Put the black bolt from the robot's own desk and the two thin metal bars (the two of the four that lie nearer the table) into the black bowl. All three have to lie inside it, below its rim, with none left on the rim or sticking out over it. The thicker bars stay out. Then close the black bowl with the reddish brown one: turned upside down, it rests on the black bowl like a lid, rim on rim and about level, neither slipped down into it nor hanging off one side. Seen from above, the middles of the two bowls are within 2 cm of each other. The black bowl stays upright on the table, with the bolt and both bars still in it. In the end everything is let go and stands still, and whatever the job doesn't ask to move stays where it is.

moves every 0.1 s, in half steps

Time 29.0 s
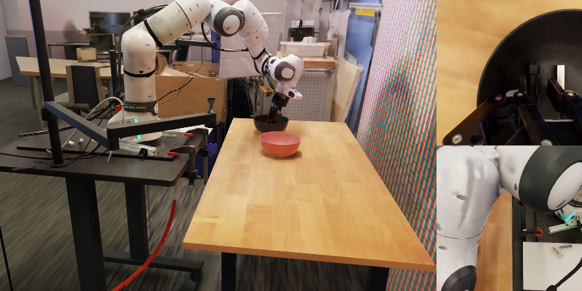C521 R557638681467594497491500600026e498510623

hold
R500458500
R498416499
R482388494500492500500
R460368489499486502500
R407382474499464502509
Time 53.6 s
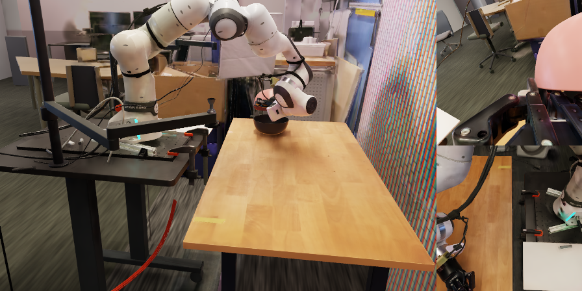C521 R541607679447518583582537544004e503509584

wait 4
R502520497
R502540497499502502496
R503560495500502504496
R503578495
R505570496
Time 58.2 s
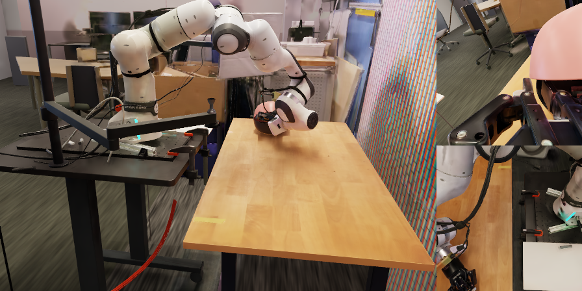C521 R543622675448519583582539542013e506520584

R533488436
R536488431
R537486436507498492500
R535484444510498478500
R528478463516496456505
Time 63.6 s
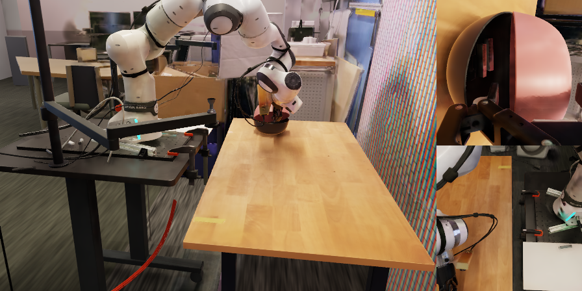C521 R560614681490553585494415552082e498501574

R513518478514496504500
R513516478517494503493
R511516477517494503493
R511514485512494503495
R507518492508496502500
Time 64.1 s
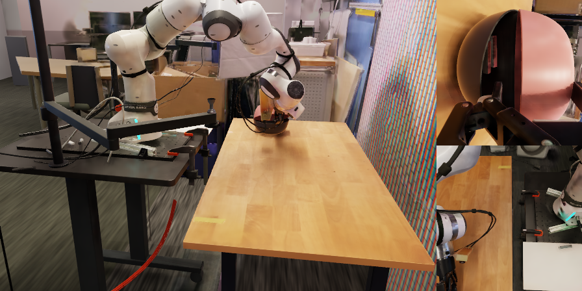C521 R561616677490546588494411545075e499505569

R504514500505494503500
R504512505503494502500
R504512505503494502500
R504512505502494501500
R505512503
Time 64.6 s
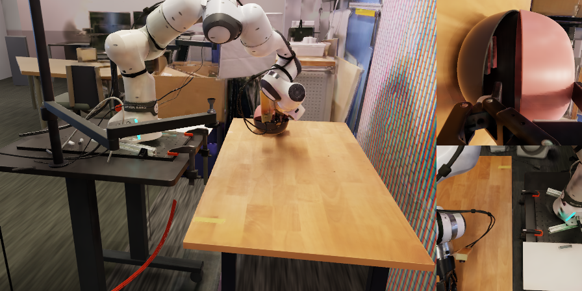C521 R561616677489544589494410543076e499507568

R503512502
R502510501
R500510500
R499508502
R497508501
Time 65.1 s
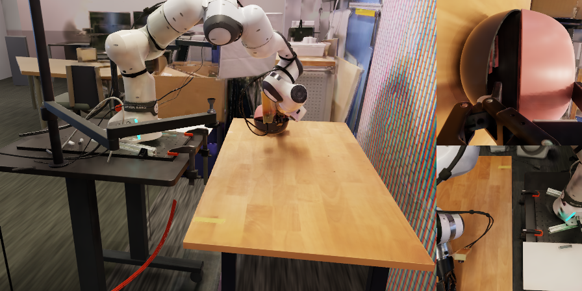C521 R562617677488543589493410543076e500508569

R497506501
R497504501
hold
hold
hold
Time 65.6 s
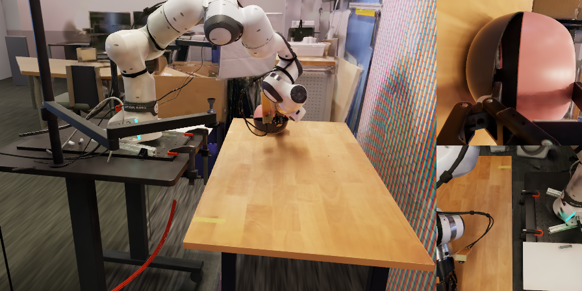C521 R561618677487544589494410543076e500508570

hold
R503498495
R502498492
R503498490
R504500486
R505500484500502500494
R503498483500502500494
R503496488502502501495
R502494492
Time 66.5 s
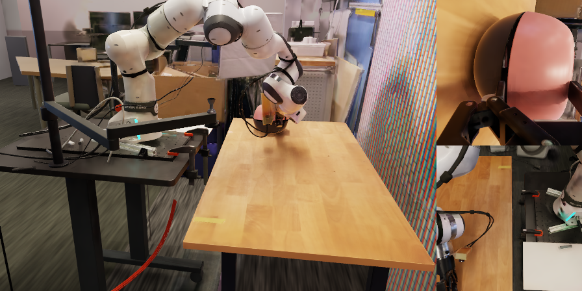C521 R562619675487545589494411544069e500508569

R501492494
R503490495
R503490495
R502490497
R501490498
R500490500
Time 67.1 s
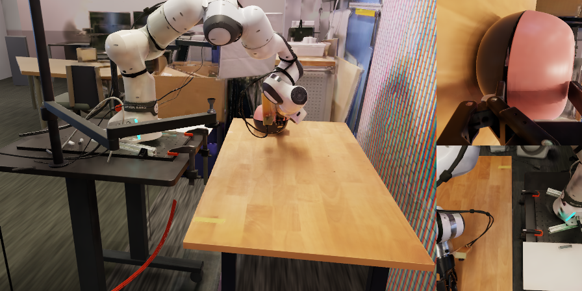C521 R562619674488545589495411544069e500508569

R498490503
R496490502
R496494502
R495496501
R495498501
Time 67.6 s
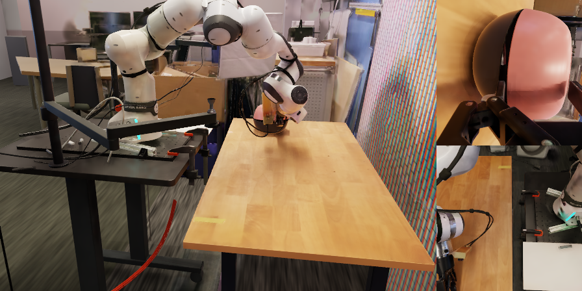C521 R563618675488544589495410544069e500508568

R496498500
R496500500
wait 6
R500502500
R499504502
R501506503
R501506503
R500508504499500497506
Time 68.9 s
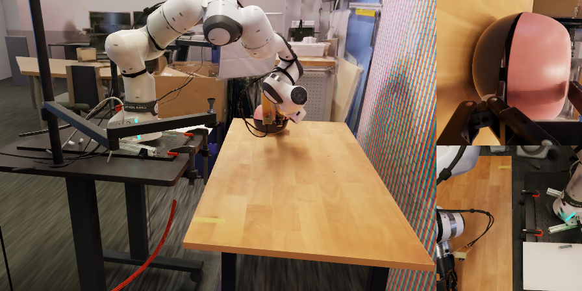C521 R562618675487543589495410543069e499508568

R501510505499500497506
R501512505499500497507
R503512506
R504512505
R504510505
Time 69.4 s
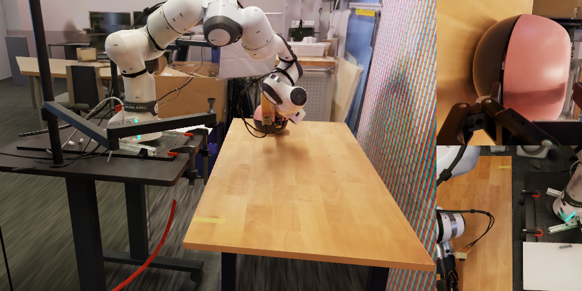C521 R561619675487543589496410543078e500509568

R507510504
R507510504
R507508504
R507508504
R508508502
R508506502
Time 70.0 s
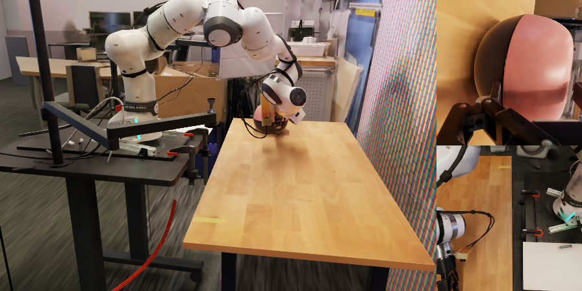C521 R561619676487543589494410543078e500509568

R506502501
R507502500
R505500499
hold
hold
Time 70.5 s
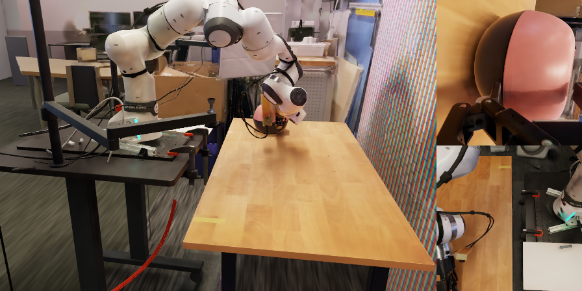C521 R562620676488544589494410543078e500510569

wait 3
R497504501
R497506501
R498508499499500502505
R499508497499500502505
R500508488
R502506480
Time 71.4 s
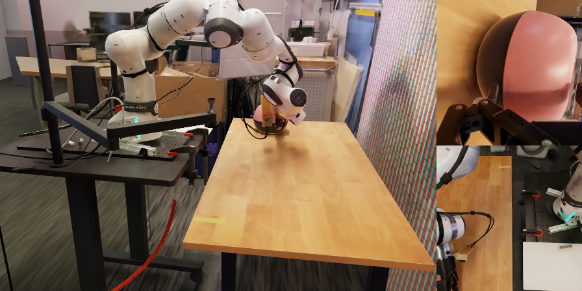C521 R562621676488544589494410543082e500510569

R504496465
R504484454
R503462439
R500442428
R495446441
